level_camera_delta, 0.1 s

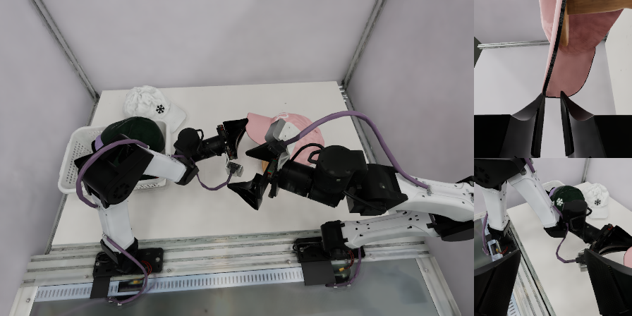R 10 474 285, -90 9 43, 44 0 90, 87. L 24 621 531, 94 -13 30, 8 98 17, 18. Camera 841, 0 84 55, 100 0 0

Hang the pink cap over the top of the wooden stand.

R500500500 L491533500487499505501
